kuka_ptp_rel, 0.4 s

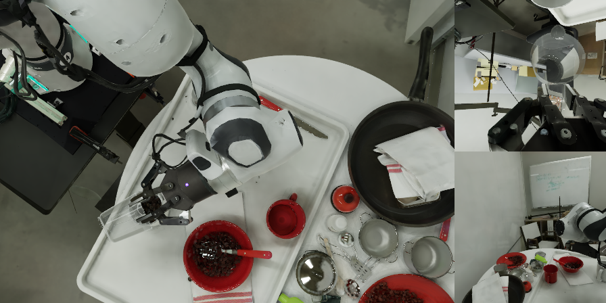R joints 8 21 -3 -125 -49 91 147, 397 -166 259, -48 -80 -36, 87 -48 -10, 26. Camera 561 -108 1120, -10 15 -98, 82 57 0

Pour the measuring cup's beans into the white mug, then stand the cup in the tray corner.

PTP_REL {A1 -7.35, A2 -11.11, A3 -3.11, A4 -8.26, A5 -4.11, A6 18.88, A7 -11.97}
GRIP(0.0)
